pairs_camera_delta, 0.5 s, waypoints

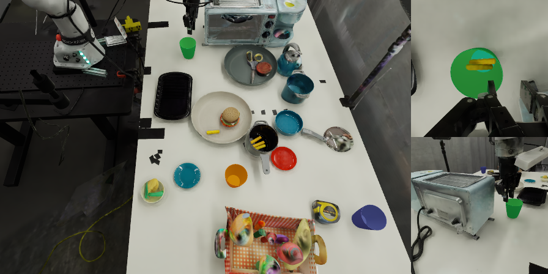R -66 -493 1064, -5 57 82, 31 -77 56, 35. Camera 844, 1 -45 -89

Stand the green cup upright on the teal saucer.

position x=-2 y=-2 z=+0 rotation rx=-0.4 ry=+0.1 rz=+0.9 grip=+1
